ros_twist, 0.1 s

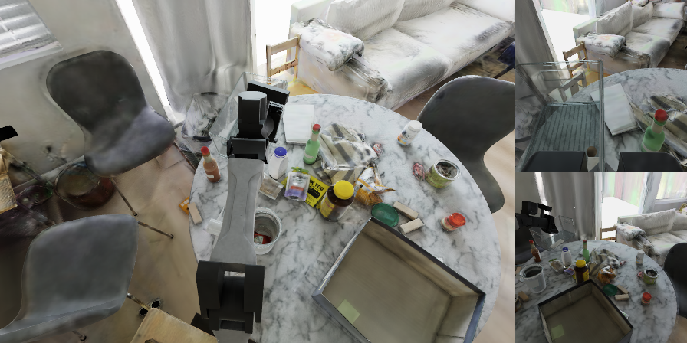R 601 153 255, 91 2 -40, 0 -100 -4, 3. Camera 151 4 771, 49 20 -85, 38 -93 -1

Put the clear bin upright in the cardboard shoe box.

twist: {linear: {x: -0.110, y: -0.122, z: 0.113}, angular: {x: -0.01, y: 0.01, z: -0.10}}
gripper: {position: 0.000}
